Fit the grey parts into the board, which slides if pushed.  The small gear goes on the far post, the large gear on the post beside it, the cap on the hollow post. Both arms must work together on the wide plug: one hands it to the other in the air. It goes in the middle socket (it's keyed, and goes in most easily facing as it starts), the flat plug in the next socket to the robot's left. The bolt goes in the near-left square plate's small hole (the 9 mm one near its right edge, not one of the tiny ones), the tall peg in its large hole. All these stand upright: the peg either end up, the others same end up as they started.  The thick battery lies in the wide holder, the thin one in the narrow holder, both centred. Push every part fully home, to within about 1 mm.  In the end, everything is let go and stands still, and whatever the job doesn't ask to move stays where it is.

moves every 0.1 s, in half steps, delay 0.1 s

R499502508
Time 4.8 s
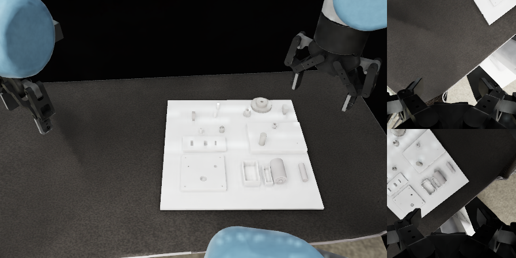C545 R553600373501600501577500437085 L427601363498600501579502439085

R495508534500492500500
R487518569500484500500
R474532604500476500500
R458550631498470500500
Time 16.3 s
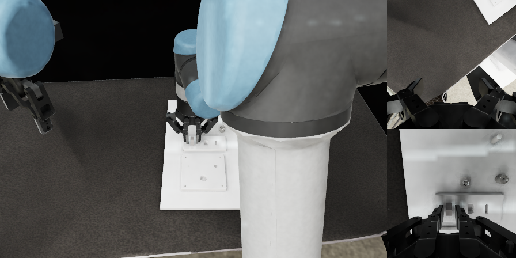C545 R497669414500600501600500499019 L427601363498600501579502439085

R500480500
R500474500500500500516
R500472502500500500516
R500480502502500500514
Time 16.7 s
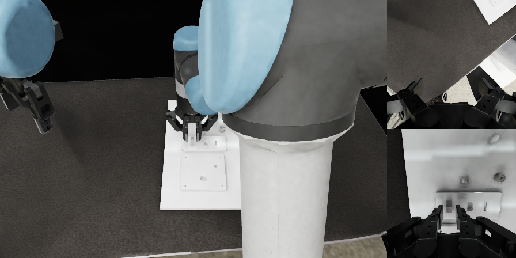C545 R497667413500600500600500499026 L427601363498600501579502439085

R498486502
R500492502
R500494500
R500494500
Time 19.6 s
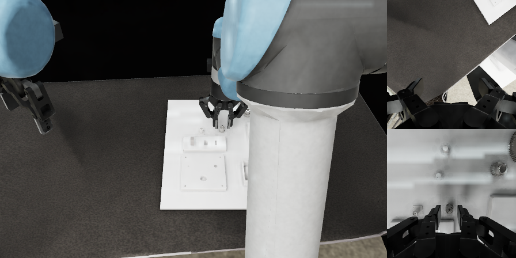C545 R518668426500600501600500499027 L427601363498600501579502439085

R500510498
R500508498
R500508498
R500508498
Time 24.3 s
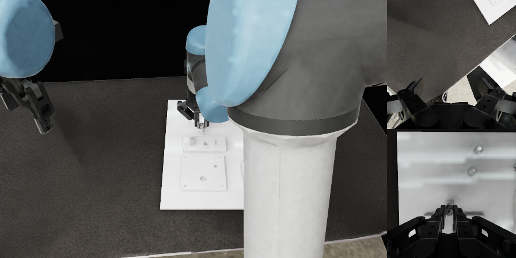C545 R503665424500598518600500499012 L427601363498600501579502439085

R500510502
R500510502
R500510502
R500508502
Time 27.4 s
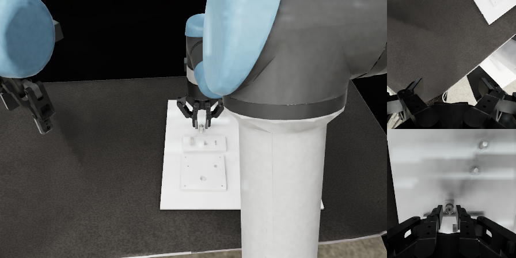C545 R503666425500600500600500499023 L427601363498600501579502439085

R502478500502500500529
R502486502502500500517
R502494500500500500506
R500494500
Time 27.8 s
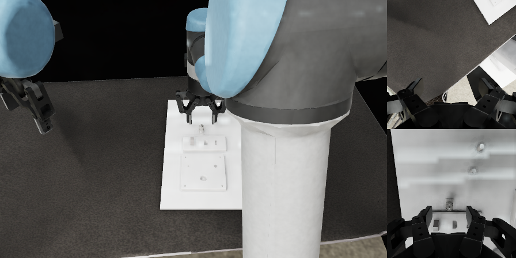C545 R503663425500600500600500499053 L427601363498600501579502439085

R500494500
R500494500
hold
hold
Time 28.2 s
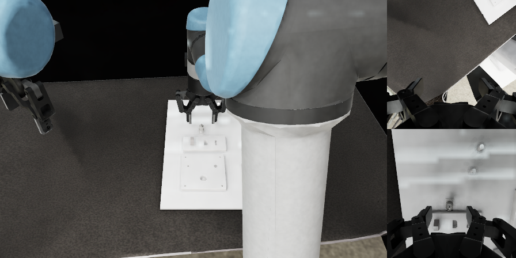C545 R503663425500600500600500499053 L427601363498600501579502439085

hold
hold
R525502520
R585506569
R666512619
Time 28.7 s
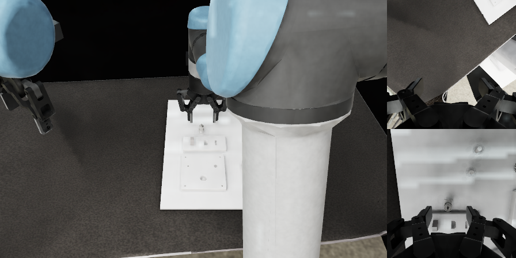C545 R506662427500600501600500499053 L427601363498600501579502439085

R724518639
R732522620
R673520577
R584516532
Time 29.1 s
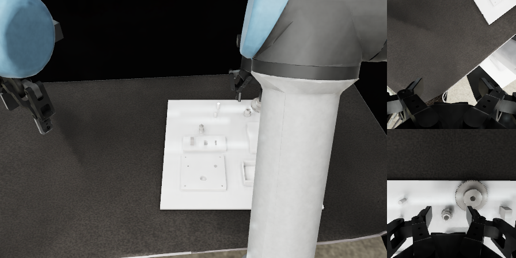C545 R543664450500600501600500499053 L427601363498600501579502439085

R522510506
R502508498
R500508498
R500508498
R500508498
R500506500
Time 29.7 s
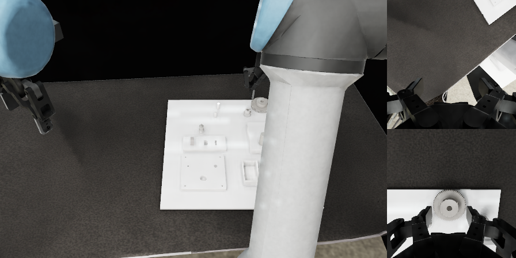C545 R550665452500600501600500499053 L427601363498600501579502439085

R500504500
hold
hold
R500510500500500500491
R500518500500500500491
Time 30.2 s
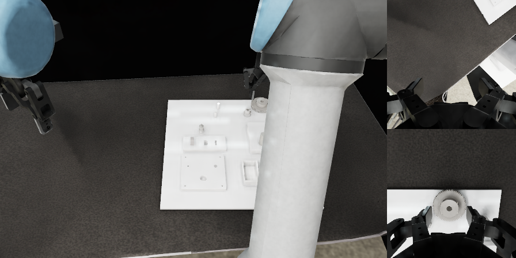C545 R550666452500600500600500499053 L427601363498600501579502439085

R500522498500500500492
R500518498
R500512498
R500510500
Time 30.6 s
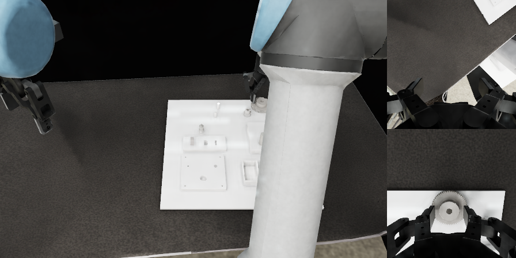C545 R550669452500600501600500499044 L427601363498600501579502439085

R500506500
hold
hold
R500500500
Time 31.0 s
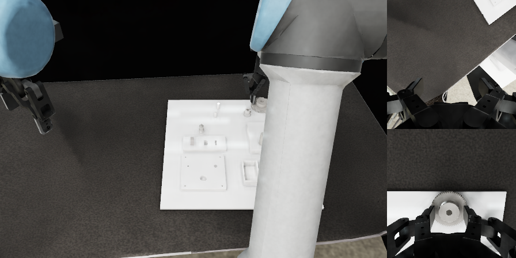C545 R550670452500600500600500499044 L427601363498600501579502439085

R500500500500500500460
R500500500500500500460
R500498500500500500460
R500500500500500500469
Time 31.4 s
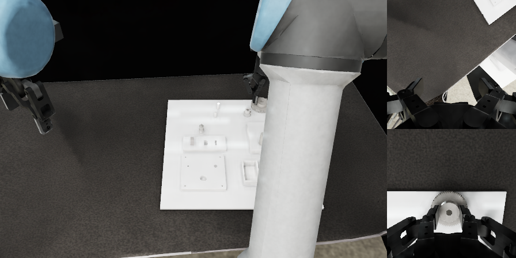C545 R550670452500600500600500499031 L427601363498600501579502439085

R500500500500500500469
R500500500500500500469
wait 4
R500488500
R500476500
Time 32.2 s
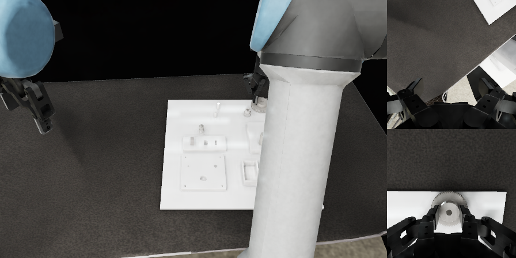C545 R550669452500600500600500499031 L427601363498600501579502439085

R500464500
R500460502
R500466504
R502476504
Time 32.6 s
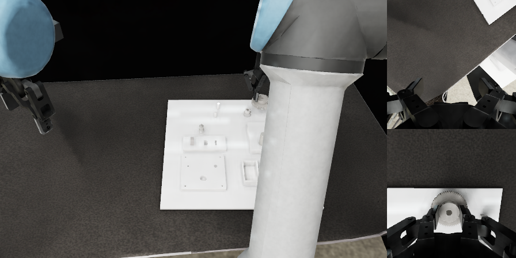C545 R550665451500600499600500499031 L427601363498600501579502439085

R502486504
R500488504
R500488504
R500488504
R500488504
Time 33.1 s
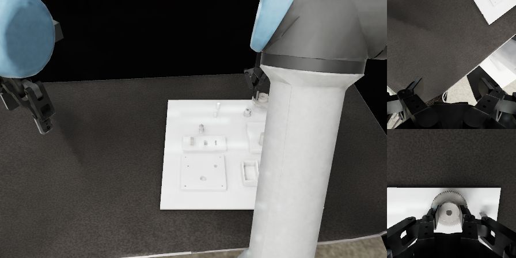C545 R550664451500600500600500499031 L427601363498600501579502439085

R500492504
R500496502
hold
hold
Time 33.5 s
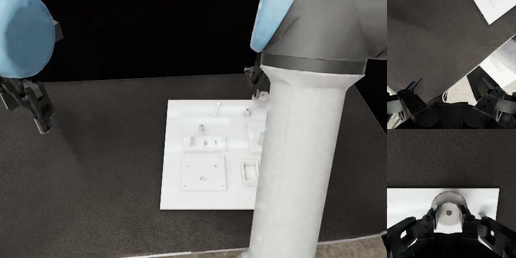C545 R550663452500600500600500499031 L427601363498600501579502439085

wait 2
R453500490502500498490
R353500459510500499490
R269498422516500499490
R290498416516500501490
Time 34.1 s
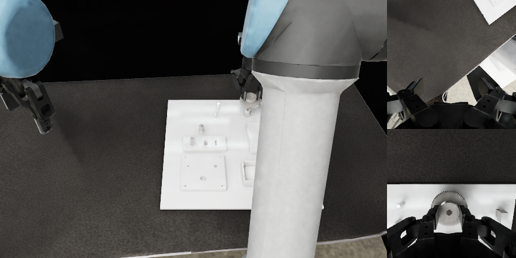C545 R540663450501600502600499499031 L427601363498600501579502439085

R389498452508500501490
R473502484
hold
R502504498
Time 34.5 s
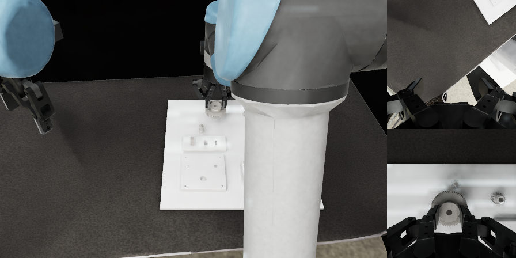C545 R514662439500600509600500499031 L427601363498600501579502439085

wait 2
R502504500
R502506500
R500510500
R500510500
R500510500
R500510500
R500512500
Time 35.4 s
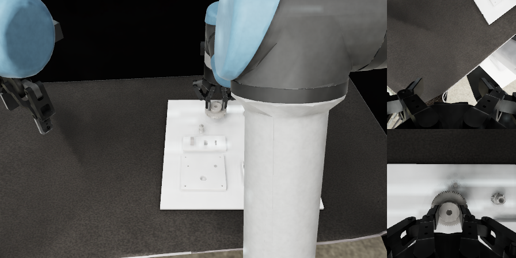C545 R514663440500600510600500499031 L427601363498600501579502439085

R500510500
R500510500
R500510500
R500510502
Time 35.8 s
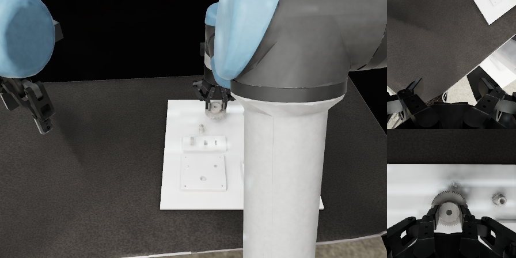C545 R514664440500600510600500499031 L427601363498600501579502439085

R500510502
R500508502
R500508502
R500506502
